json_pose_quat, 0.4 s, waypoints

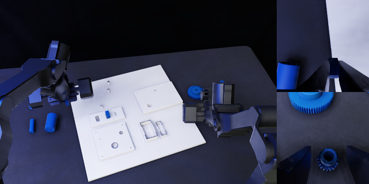R 377 -310 24, 70 -11 -70, -15 -99 0, 35. L 442 157 89, 40 3 -92, 9 -100 0, 7. Camera -109 -10 734, 65 -8 -76, -14 -99 -1
{"right": {"position": [0.377, -0.310, 0.024], "rotation": [0.028, 0.920, -0.071, 0.384], "gripper": 0.035}, "left": {"position": [0.442, 0.157, 0.089], "rotation": [0.007, -0.978, -0.044, -0.206], "gripper": 0.007}}

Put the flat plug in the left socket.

{"right": {"gripper": 0.037}, "left": {"position": [0.383, 0.079, 0.071], "rotation": [0.016, -0.971, -0.093, -0.217], "gripper": 0.000}}
